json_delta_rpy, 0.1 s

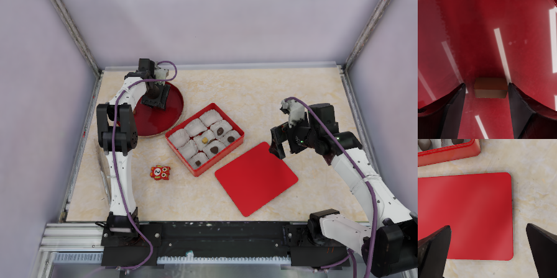R 266 -197 167, 53 46 -71, 54 -83 -14, 88. L 532 268 20, 39 -12 -91, -28 -96 0, 51. Camera -158 16 959, 49 3 -87, 1 -100 -3

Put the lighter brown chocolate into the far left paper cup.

{"right": {"grip": 1.00}, "left": {"position": {"x": -0.3, "y": -0.3, "z": -0.1}, "rotation": {"roll": 0.2, "pitch": 0.0, "yaw": 0.2}, "grip": 0.31}}
